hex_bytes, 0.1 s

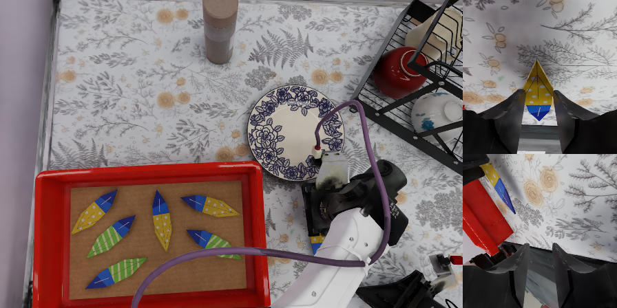R 303 668 -189, -53 72 45, 55 69 -47, 29. L 219 689 -56, -2 100 0, 100 2 8, 34. Camera 723, 5 99 13, 100 -5 0

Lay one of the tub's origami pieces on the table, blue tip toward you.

800800800800800800B108047FE82A800800800AD4
